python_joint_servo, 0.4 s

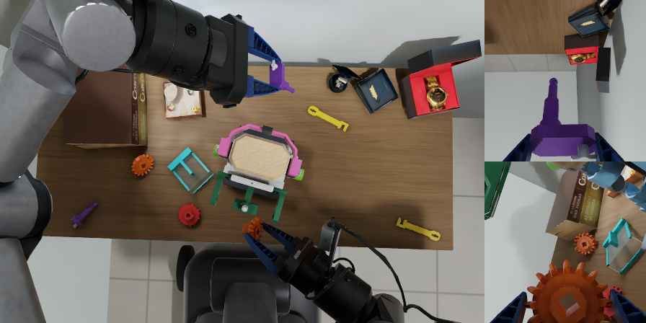R joints -12 -66 82 -131 92 32 84, 191 -3 180, 55 80 -23, 26 -42 -87, 60. L joints -77 45 -43 -74 109 73 -41, 461 -25 348, -1 -71 -71, 100 0 0, 41. Camera 292 5 858, 6 4 -100, 1 -100 -4
right.servo_j([-0.203, -1.156, 1.432, -2.292, 1.606, 0.552, 1.468])
right.gripper.move(0.060)
left.servo_j([-1.352, 0.779, -0.758, -1.296, 1.897, 1.282, -0.719])
left.gripper.move(0.041)

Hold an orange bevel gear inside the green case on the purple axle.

right.servo_j([-0.230, -1.087, 1.465, -2.211, 1.817, 0.612, 1.556])
right.gripper.move(0.046)
left.gripper.move(0.028)
